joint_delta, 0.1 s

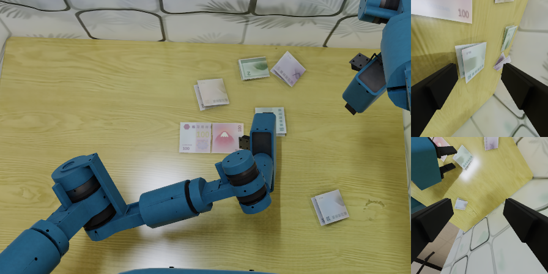R joints -115 -110 -94 102 -154 -56 125, 438 -279 287, -1 1 -100, 70 -71 -1, 68. L joints 36 115 152 70 -2 -89 20, 436 -122 60, 68 -15 -72, 73 8 68, 58. Camera 66 5 1229, 28 1 -96, 4 -100 0

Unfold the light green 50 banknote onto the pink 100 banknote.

R500500500500500500500501 L512501490496512512521499
